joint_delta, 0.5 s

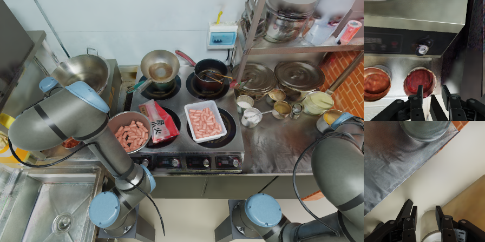R joints -141 -95 -115 -62 90 -12, 188 -740 286, -1 0 -100, -64 -76 0, 35. L joints -45 -110 -107 -60 82 39, 494 535 217, 4 -20 -98, 11 -97 21, 35. Camera -148 -10 1183, 55 2 -84, 1 -100 -2

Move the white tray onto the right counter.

R500500500500500500499 L502544520431463371499
